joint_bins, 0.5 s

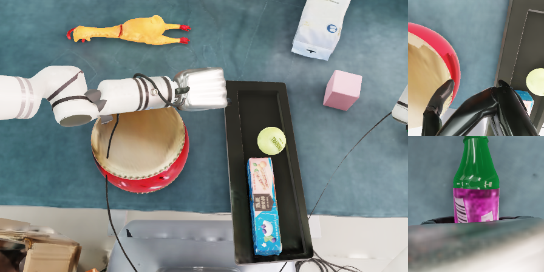R joints 53 -85 7 -42 61 53 -78, 391 -566 39, 13 21 -97, 33 -93 -16, 60, tips -19 86 128, -31 136 143, -31 76 88, -43 82 70, -59 83 58. L joints -71 -76 -17 -86 101 18 19, 430 -7 159, 1 1 -100, 13 -99 -1, 60, tips 28 85 126, 48 135 141, 41 79 87, 54 83 72, 65 79 56. Camera -2 -6 863, 45 -1 -89, -1 -100 0

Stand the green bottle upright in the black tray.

129 139 129 114 128 132 130 116 128 128 128 128 128 128 128 128 128 128 128 128 128 128 128 128 128 128 128 128 128 128 141 128 128 128 128 128 128 128 128 128 128 128 128 128 128 128
